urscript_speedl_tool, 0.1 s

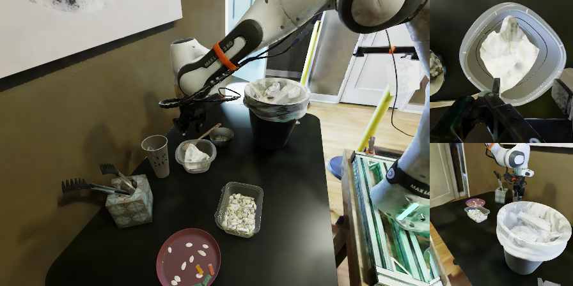R -107 477 676, -2 100 3, -71 1 -70, 63. Camera 655, -2 61 79, 100 3 0

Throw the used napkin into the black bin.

speedl(in_tool([-0.004, 0.000, 0.040, -0.01, 0.02, 0.03]), a=5)
rq_move(77)
